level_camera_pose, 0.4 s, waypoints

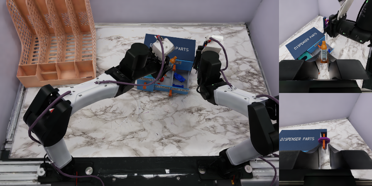R 268 754 613, 17 19 97, 99 0 -17, 27. L 112 706 528, 80 26 55, 57 0 -82, 21. Camera 917, 1 87 50, 100 -1 0
R567688403517519597599500483027 L528677382580526555557500418021

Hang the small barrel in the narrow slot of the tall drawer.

R566688397517520597598500483027 L528677382580526555557500418000
